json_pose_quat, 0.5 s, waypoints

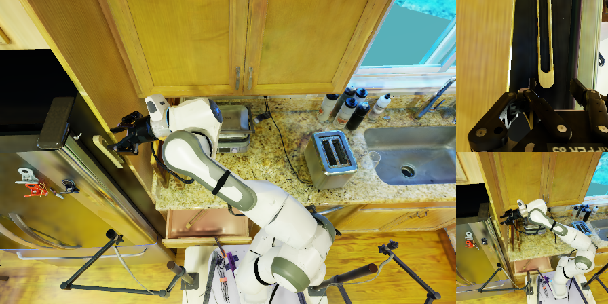R 460 -289 713, 93 -1 -38, -1 100 -6, 49. Camera 126 175 1414, -1 -51 -86, -100 3 0
{"arm": {"position": [0.460, -0.289, 0.713], "rotation": [0.557, -0.022, 0.830, -0.021], "gripper": 0.049}}

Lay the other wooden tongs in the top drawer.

{"arm": {"position": [0.494, -0.295, 0.702], "rotation": [0.559, -0.023, 0.828, -0.030], "gripper": 0.045}}
